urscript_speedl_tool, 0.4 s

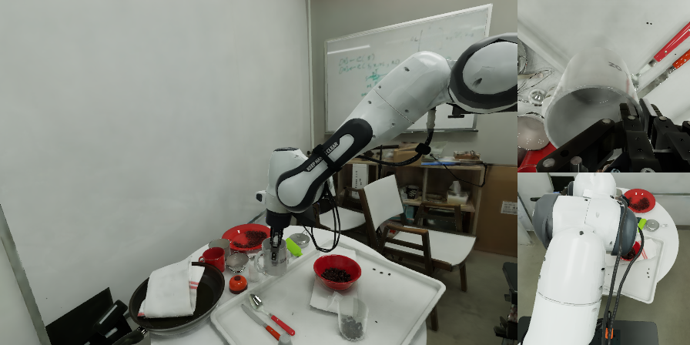R 13 456 689, -16 99 2, -12 0 -99, 6. Camera 639, -2 26 97, 100 7 0

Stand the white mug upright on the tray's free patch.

speedl(in_tool([0.001, 0.002, 0.002, 0.00, 0.00, 0.00]), a=5)
rq_move(254)
